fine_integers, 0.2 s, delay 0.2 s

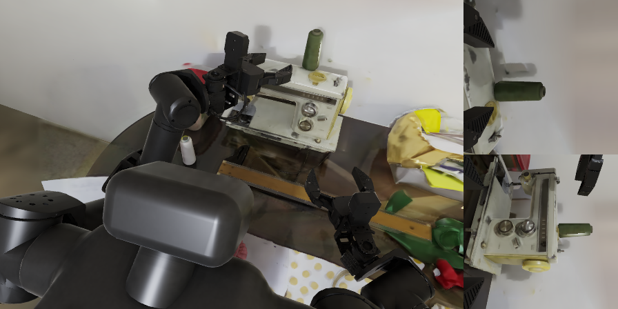R 474 -224 183, 93 34 -8, 35 -94 0, 108. L 651 -18 349, 90 -38 -22, -39 -92 0, 80. Camera -70 -112 822, 61 19 -77, 30 -95 0
47400,-22380,18301,-21177,-3769,-19482,10780,65074,-1822,34859,22245,-4505,17865,8035

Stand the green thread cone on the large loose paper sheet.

47421,-22389,18320,-21186,-3779,-19482,10780,66834,-6301,38359,22036,-4633,17861,7968
